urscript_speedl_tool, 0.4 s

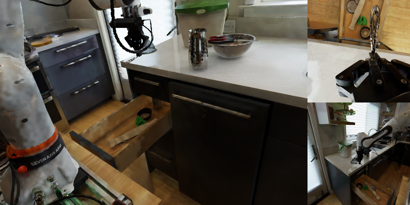R -114 297 986, -1 100 1, -86 -2 52, 8. Camera 360, -7 51 86, 99 13 0

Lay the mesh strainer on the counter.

speedl(in_tool([-0.118, -0.023, 0.009, -0.01, 0.01, 0.02]), a=5)
rq_move(255)
